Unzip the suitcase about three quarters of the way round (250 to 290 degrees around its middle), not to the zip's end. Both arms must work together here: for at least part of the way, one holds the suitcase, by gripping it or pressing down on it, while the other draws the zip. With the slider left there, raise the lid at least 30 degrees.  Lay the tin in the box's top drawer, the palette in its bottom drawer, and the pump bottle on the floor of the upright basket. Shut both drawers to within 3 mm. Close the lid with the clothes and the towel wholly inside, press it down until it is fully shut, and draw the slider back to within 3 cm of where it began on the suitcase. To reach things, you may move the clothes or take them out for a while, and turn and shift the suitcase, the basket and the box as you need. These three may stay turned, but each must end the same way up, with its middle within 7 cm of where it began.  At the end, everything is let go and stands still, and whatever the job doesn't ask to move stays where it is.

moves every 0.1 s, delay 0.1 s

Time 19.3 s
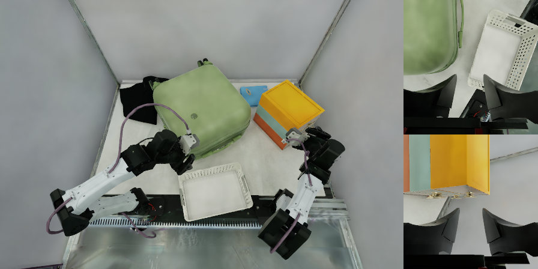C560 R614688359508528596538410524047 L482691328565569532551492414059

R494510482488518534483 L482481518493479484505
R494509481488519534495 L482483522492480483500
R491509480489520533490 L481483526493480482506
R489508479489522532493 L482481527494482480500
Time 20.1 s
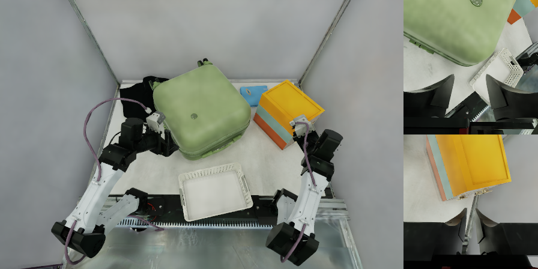C560 R605688354509548587582446521015 L465682344561556556579463451070

R483505480490527529492 L483475535500484479505
R486504483490528529500 L483474536500483479500
R487501494490528527492 L483472537500483479506
R485499505491528525500 L483471538501483480500
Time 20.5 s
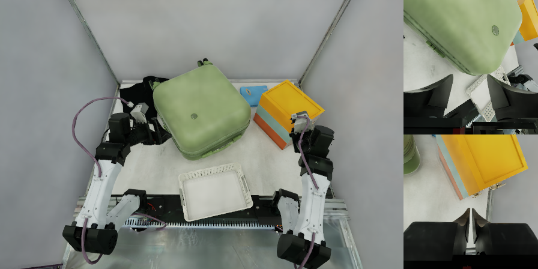C560 R596688351510555583594468510001 L457678354556549567580448471075

R484501519491526521500 L486471535502486481500
R487503526492526516500 L489470532504488483500
R491501530494526513500 L491469529505490484500
R498497523498523509500 L494471523506493487500
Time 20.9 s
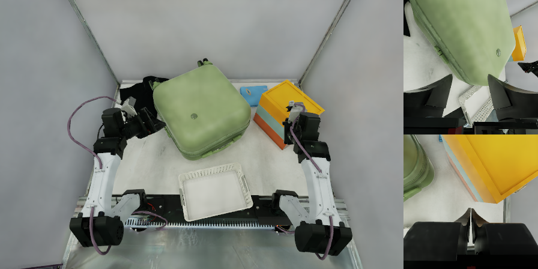C560 R586691360509568573599488499000 L450676364551544574573433490078

R499493525500522507500 L493473524506494487500
R497489530502522507500 L492475526506494487500
R491489539501521508500 L489476529505493486500
R495493532501519506500 L492478525506495488500
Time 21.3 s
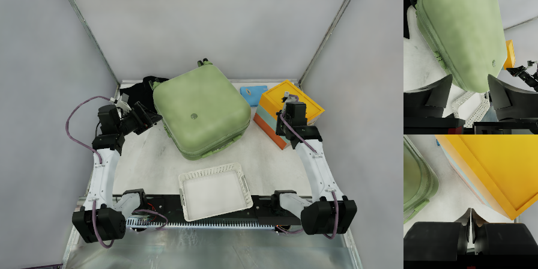C560 R581691368513571569599494488000 L448674369549540577567426496078

R497493531502515504500 L491477524506494488500
R497491532503512502500 L491476525507494487500
R494489541503509502500 L488478528506493486500
R496491533503508501500 L490481524505494489500
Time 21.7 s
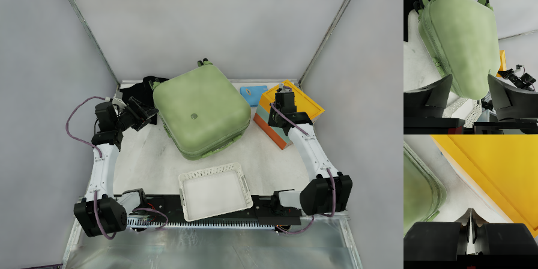C560 R576692378514573567598498482000 L444673375547536580557418503078

R497493533503507501500 L490482524505494489500
R496492533503507500500 L490481524505494488500
R493490542503506500500 L487480528505492486500
R497491534503506499500 L490481523505494489500
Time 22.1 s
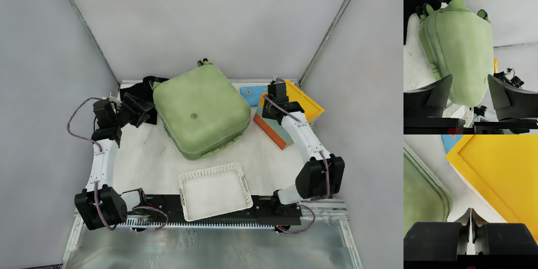C560 R571693388513574566598499482000 L440672381545533583547412509078

R506493529502506499500 L488480527505492487500
R515491526502507499500 L486479531505490484500
R526488530503511499500 L481483541505490483500
R535491530502515498500 L479487547506491483500
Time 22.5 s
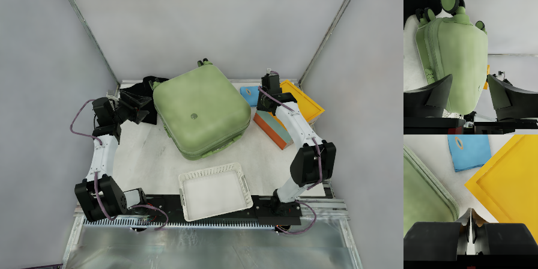C560 R568693398512573567599500483000 L437673388542530586534407516078

R538495520501515498500 L483485539507493488500
R540495515500516498500 L485487537510496491500
R543495513500518498500 L487489536513498493500
R547495515500520498500 L486494539514499494500
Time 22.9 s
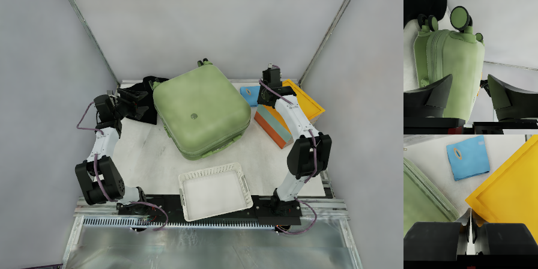C560 R571692406514573567598501479000 L432677401540526588518404520078

R551496514500521497500 L486502540513500493500
R552497511499521497500 L487502538513501493500
R554498509499521496500 L487498538514502494500
R549498504498519496500 L491488528514502496500
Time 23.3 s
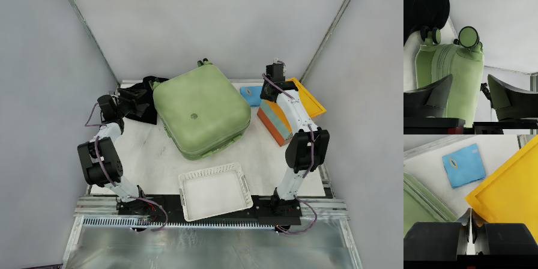C560 R576691412518572567596503471000 L427688412541522589509402520078

R549500502498519496500 L492490526514502497500
R549500500497519496500 L493494524514502497500
R550500501497520496500 L490502528513502497500
R553500501497520495500 L489510528511501496500
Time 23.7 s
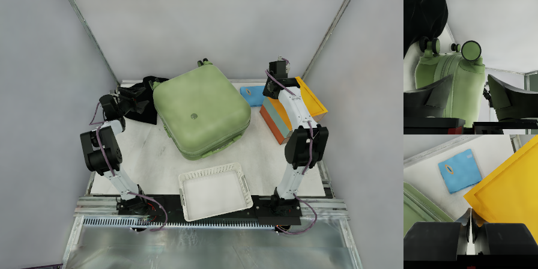C560 R580691415521572566594503466000 L425691418542516589505401516078

R549500498497519495500 L492501520511501498500
R552501497497520495500 L496488512511501500500
R555501497497521495500 L499477506512501501500
R558501498497522495500 L500474505511501502500
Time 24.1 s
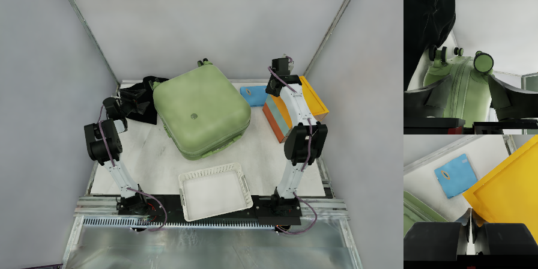C560 R584691418525572565592503461000 L423699423543514589500401515078

R555501496497520495500 L500477504510501502500
R553501493496519495500 L500480504508501502500
R549501490496518495500 L500482503508501502500
R548501490496518495500 L500484503507501502500
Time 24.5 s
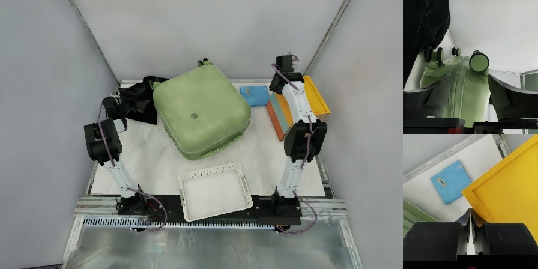C560 R589691420529572563589504454000 L423696424543510590501401511078

R548501490496518495500 L500489501505500501500
R549501490496518495500 L500495501
R549502490496518495500
R549502489496518495500
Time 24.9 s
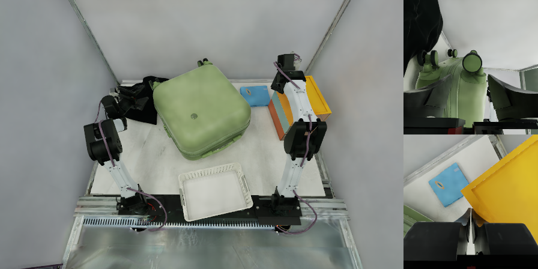C560 R592691421532572562587504451000 L423693425543506590502400506078

R546502488496517495500
R543502486496516495500
R540502486496515495500
R539502485496514495500
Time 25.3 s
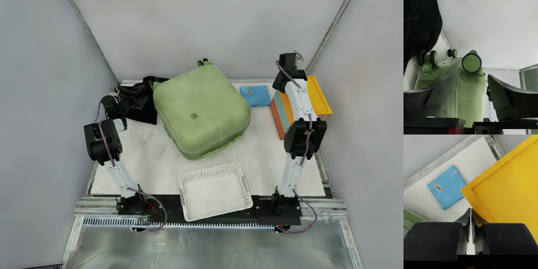C560 R594691422533572561586504449000 L423692425543506590502400505078

R539502485496514494500
R539502485496514494500
R537502486496513494500
R530502488496511495500
